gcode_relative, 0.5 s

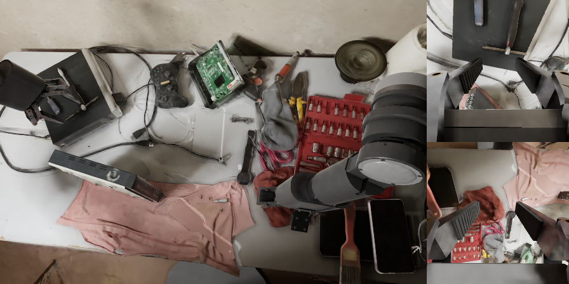R 383 -180 138, -1 17 -99, 5 98 17, 62. L 586 374 116, 14 -15 -98, 79 -58 20, 59. Camera 301 -100 734, 34 12 -93, 10 -99 -9

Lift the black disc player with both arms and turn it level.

T1 G91 G1 X25.9 Y125.0 Z-2.2 A19.0 B-12.7 C5.3 S65.7
T2 G91 G1 X-52.6 Y4.1 Z3.7 A-23.1 B13.3 C6.3 S65.6
